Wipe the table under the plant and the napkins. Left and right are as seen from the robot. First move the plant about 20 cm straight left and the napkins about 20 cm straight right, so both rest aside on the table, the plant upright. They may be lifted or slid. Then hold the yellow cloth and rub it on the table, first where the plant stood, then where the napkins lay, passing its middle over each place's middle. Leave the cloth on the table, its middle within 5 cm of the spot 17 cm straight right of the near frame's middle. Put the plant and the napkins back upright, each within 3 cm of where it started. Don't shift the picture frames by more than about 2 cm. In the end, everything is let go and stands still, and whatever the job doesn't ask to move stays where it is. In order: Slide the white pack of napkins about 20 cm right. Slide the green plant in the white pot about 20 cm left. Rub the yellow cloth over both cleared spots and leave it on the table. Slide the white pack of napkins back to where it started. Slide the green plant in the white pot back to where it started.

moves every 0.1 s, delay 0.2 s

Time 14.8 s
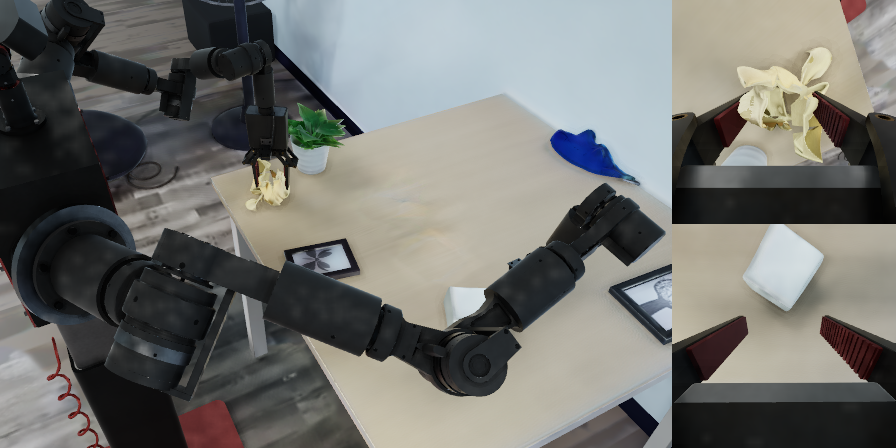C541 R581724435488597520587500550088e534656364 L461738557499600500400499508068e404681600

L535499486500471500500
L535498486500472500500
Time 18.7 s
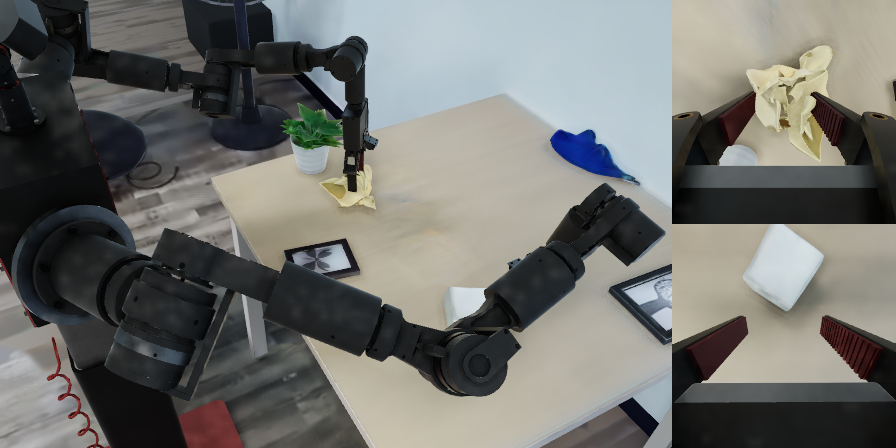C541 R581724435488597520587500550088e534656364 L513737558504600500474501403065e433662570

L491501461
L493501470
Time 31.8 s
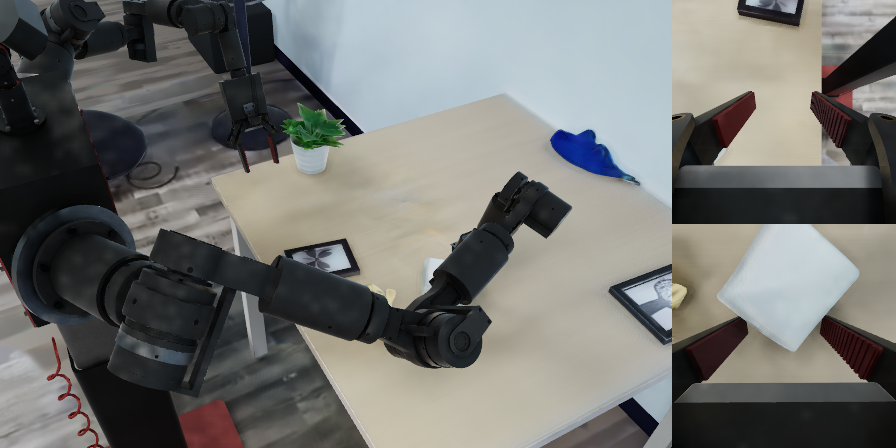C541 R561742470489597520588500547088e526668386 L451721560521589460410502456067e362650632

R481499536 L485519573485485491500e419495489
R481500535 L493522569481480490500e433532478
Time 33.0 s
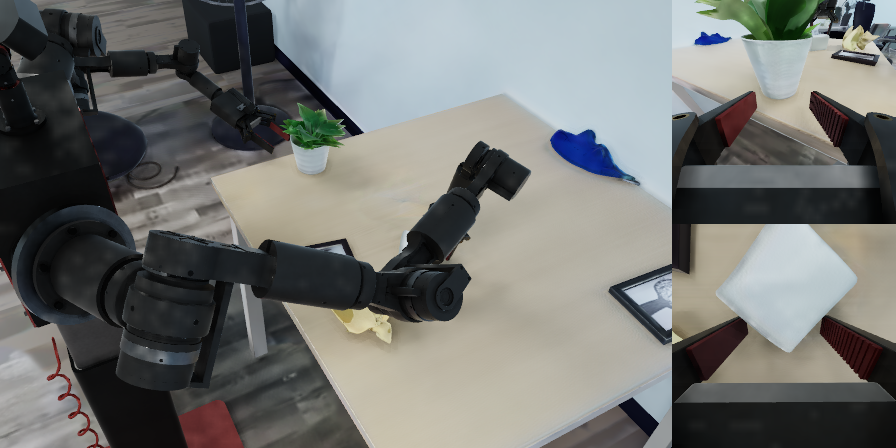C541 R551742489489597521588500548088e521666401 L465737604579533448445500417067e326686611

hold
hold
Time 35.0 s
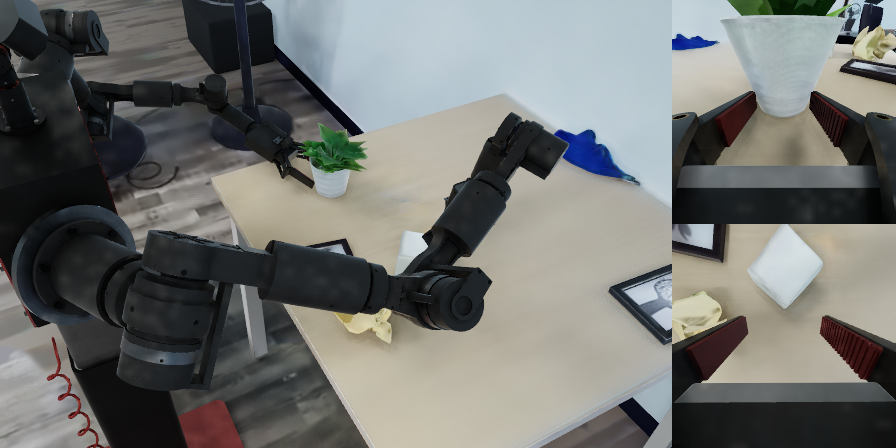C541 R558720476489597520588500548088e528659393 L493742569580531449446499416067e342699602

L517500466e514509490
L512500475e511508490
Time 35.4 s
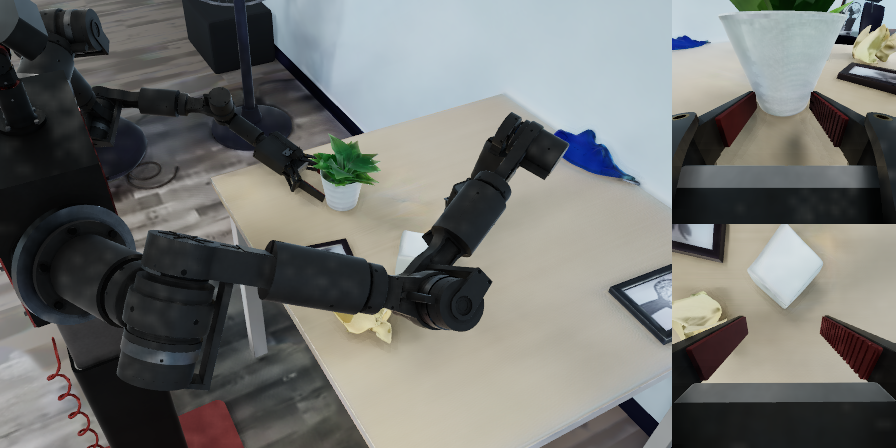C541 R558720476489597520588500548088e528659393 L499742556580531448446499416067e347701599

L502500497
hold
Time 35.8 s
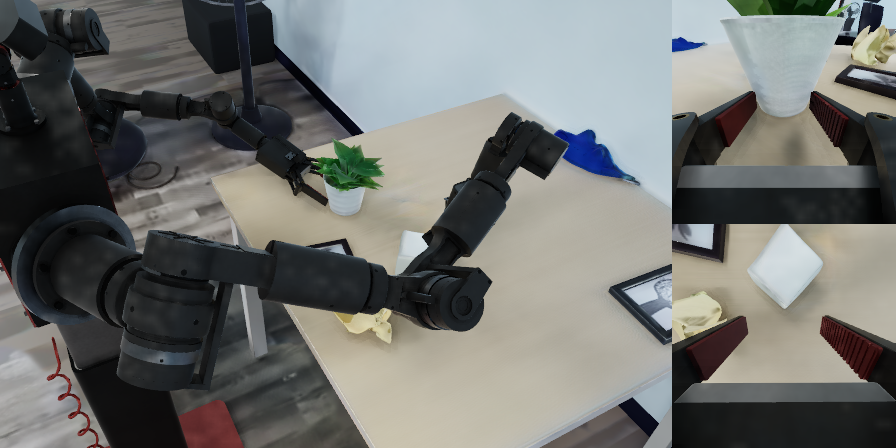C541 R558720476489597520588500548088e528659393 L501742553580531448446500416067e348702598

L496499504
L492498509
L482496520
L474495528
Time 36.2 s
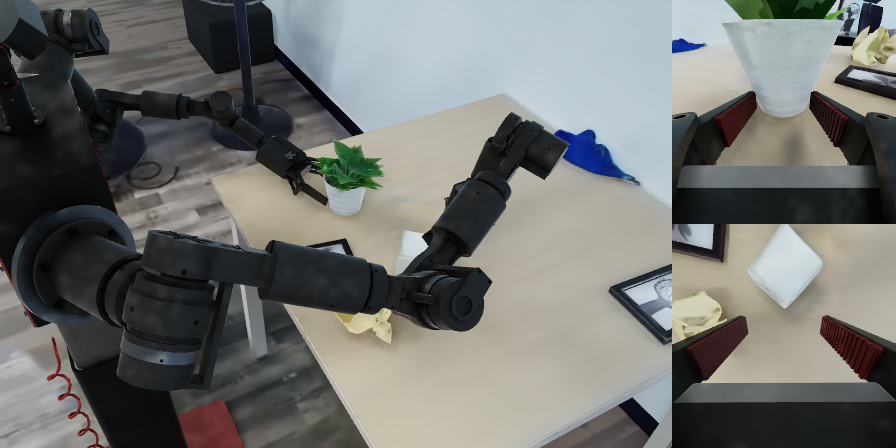C541 R558720476489597520588500548088e528659393 L501741554580530448446500416067e347702598

L469492535500500501505
L466488537500500501505
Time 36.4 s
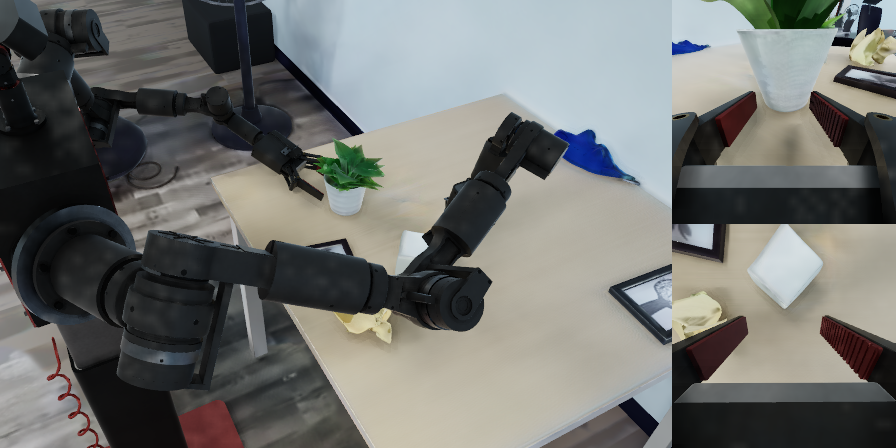C541 R558720476489597520588500548088e528659393 L497740558580530448446500416067e344701599

L469483535500499501514
L472482531500499500512e476491503
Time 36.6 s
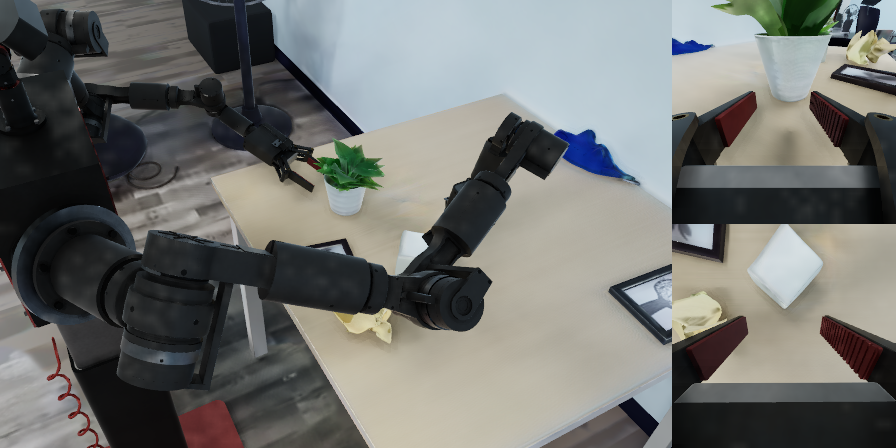C541 R558720476489597520588500548088e528659393 L490738565580530448446500416068e338699601

L481487522501500500512e485496500
L488492514500500500506
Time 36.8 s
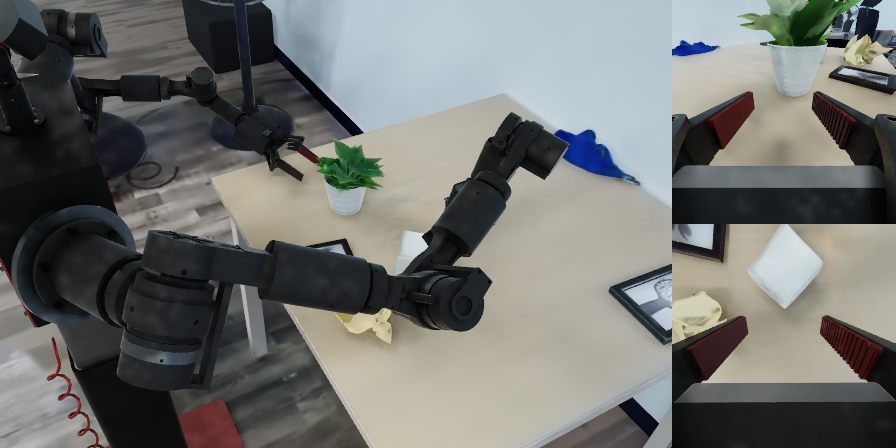C541 R558720476489597520588500548088e528659393 L484734572580531449446500416075e333696603

L494496506
L498499502
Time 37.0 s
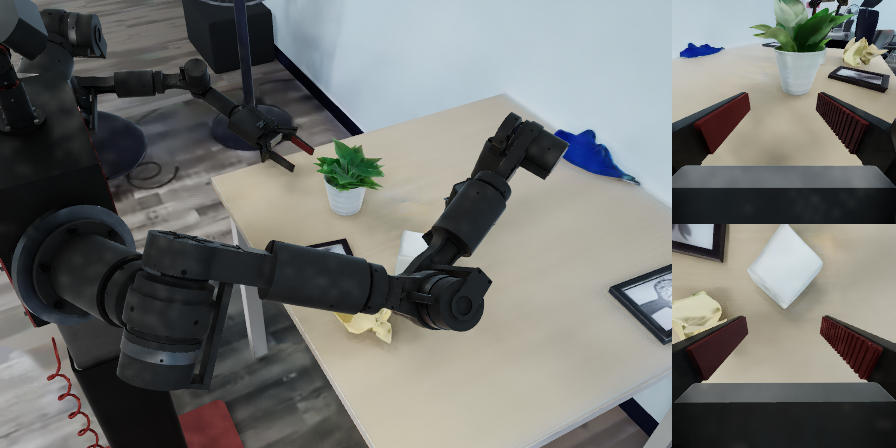C541 R558720476489597520588500548088e528659393 L481732576580531449446500416082e330695602

hold
hold
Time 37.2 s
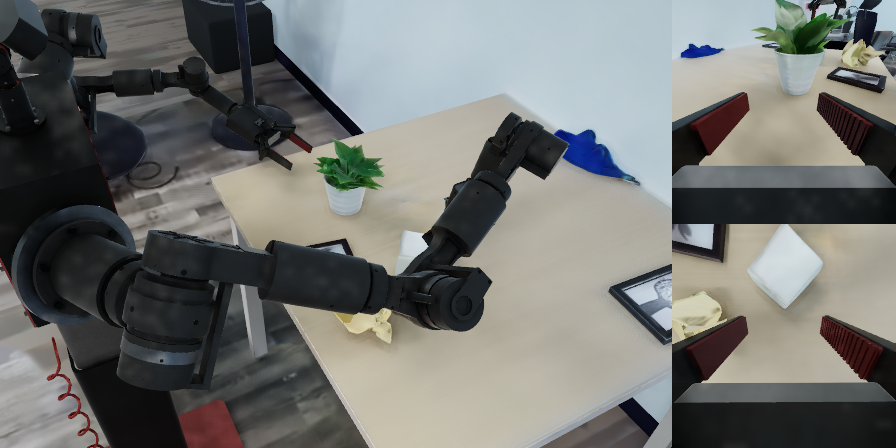C541 R558720476489597520588500548088e528659393 L480731577580530449446500416083e329695602

hold
hold
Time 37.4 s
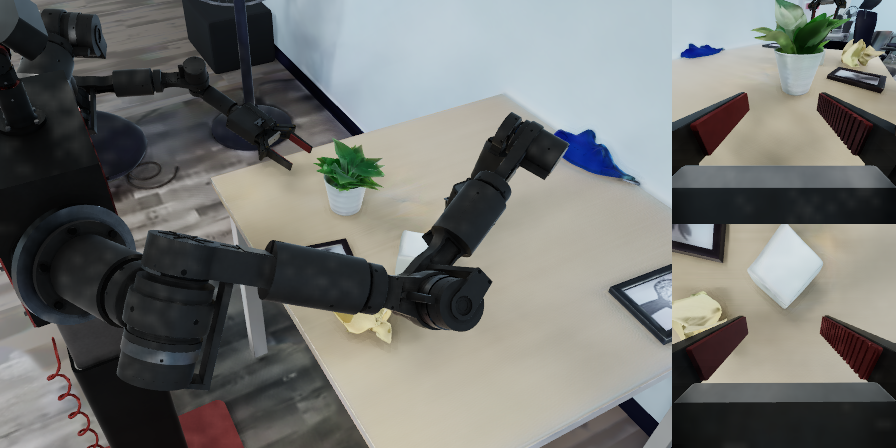C541 R558720476489597520588500548088e528659393 L480731577580530449446500416083e329695602

hold
hold
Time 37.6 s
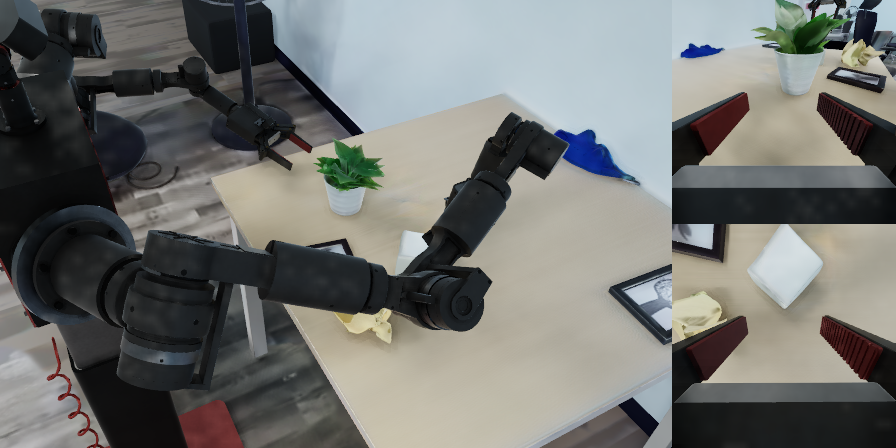C541 R558720476489597520588500548088e528659393 L480731577580530449446500416083e329695602

hold
hold
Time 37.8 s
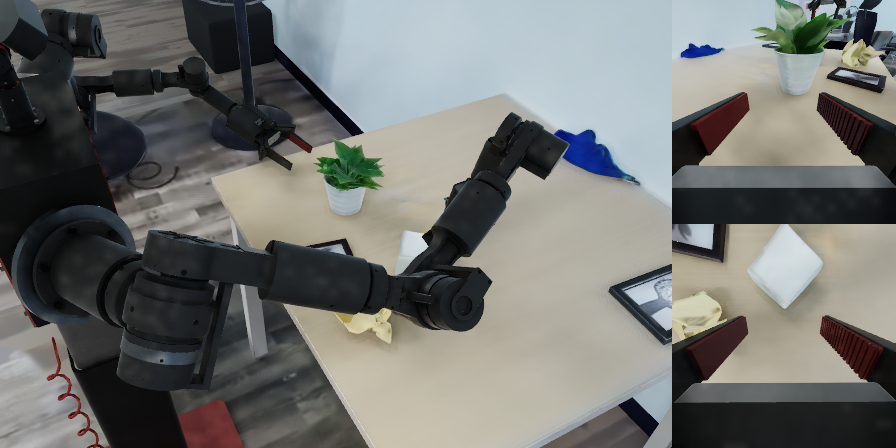C541 R558720476489597520588500548088e528659393 L480731577580530449446500416083e329695602

hold
hold
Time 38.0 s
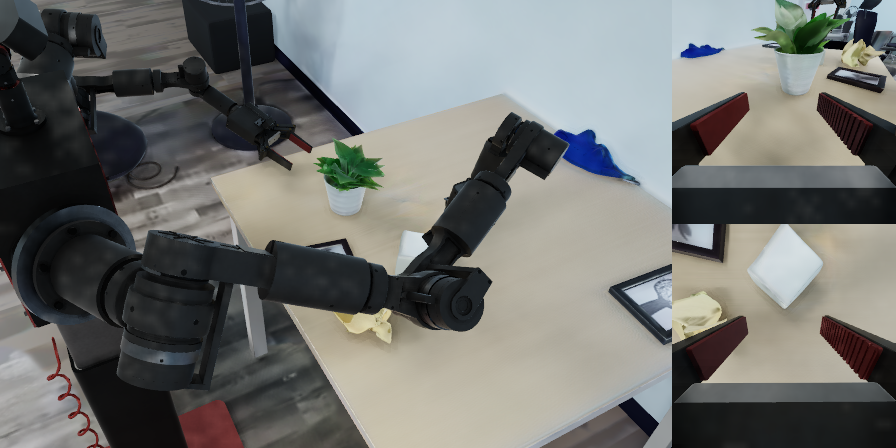C541 R558720476489597520588500548088e528659393 L480731577580530449446500416083e329695602

hold
hold
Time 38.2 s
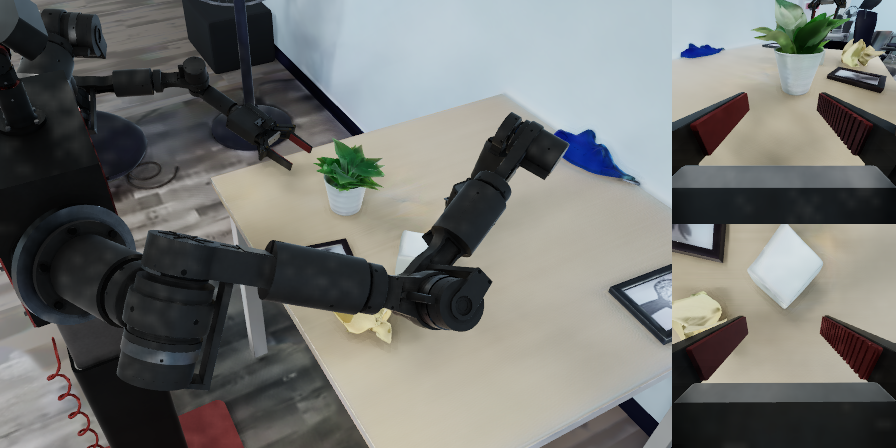C541 R558720476489597520588500548088e528659393 L480731577580531449446500416083e329695602

done
